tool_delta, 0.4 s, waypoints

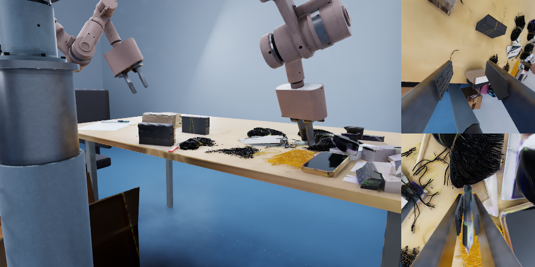R 342 174 844, 31 93 20, 54 0 -84, 13. L -256 11 1153, 45 89 -4, 85 -44 -29, 53. Camera 216, 0 18 98, 100 0 0

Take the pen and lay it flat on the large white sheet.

R504447416510499498495 L500497501501500501499
